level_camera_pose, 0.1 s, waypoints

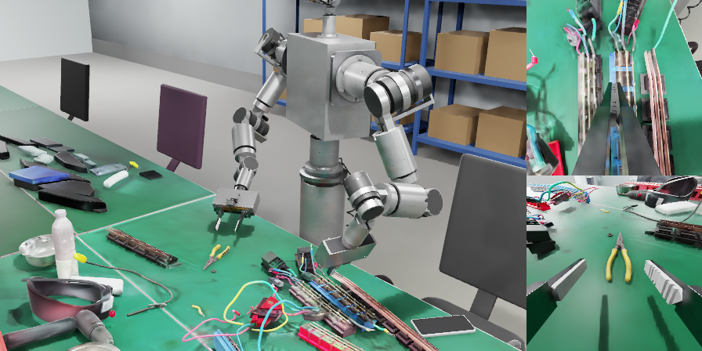R -121 829 1767, -25 48 -84, -96 1 30, 65. L 185 798 1419, -25 84 48, 89 0 45, 0. Camera 899, 0 34 94, 100 0 0
R470707692475548416404501530065 L546699605475584548589500545000

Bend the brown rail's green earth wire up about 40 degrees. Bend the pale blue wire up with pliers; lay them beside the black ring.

R470704694474548416405501531064 L546700605476584549590500544000
